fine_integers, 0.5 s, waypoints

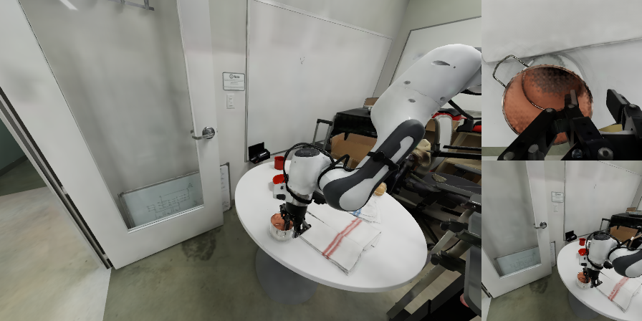R 560 322 56, -2 0 -100, -99 12 2, 35. Camera 345 728 577, 72 -53 -45, -59 -81 1
55988,32185,5644,20805,-23390,-202,3519

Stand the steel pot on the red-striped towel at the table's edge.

56491,32470,5133,20905,-23469,27,0
